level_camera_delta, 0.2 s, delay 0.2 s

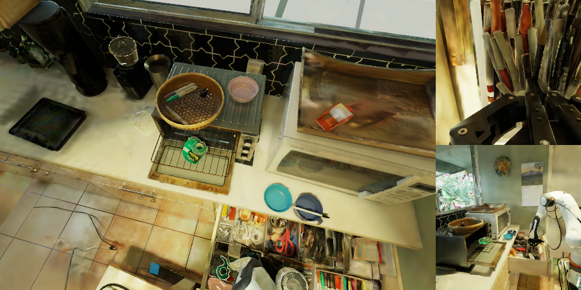R 278 1013 -105, 20 98 -5, 22 0 98, 7. Camera 882, 0 89 46, 100 0 0

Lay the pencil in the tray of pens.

R503498501500500500493
